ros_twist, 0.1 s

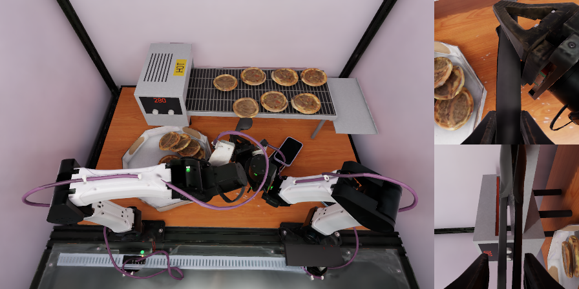R 274 -33 204, 91 42 -4, -5 2 -100, 25. L 162 2 223, 69 -24 -68, -33 -94 -1, 18. Camera -147 1 851, 52 2 -85, 2 -100 -2

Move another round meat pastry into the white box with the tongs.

right_twist: {linear: {x: 0.000, y: -0.001, z: -0.006}, angular: {x: 0.00, y: 0.00, z: 0.00}}
right_gripper: {position: 0.015}
left_twist: {linear: {x: 0.010, y: 0.001, z: 0.019}, angular: {x: -0.05, y: -0.03, z: -0.01}}
left_gripper: {position: 0.012}
